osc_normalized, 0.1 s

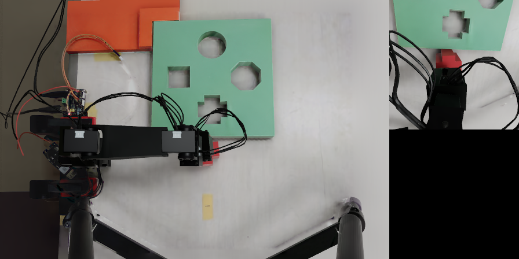R 160 1 64, 16 0 -99, 98 7 16, 0. Camera 170 -44 542, -6 15 -99, 100 -1 -6

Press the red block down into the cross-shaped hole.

[-0.024, 0.003, 0.077, 0.000, 0.195, 0.001, 1.00]
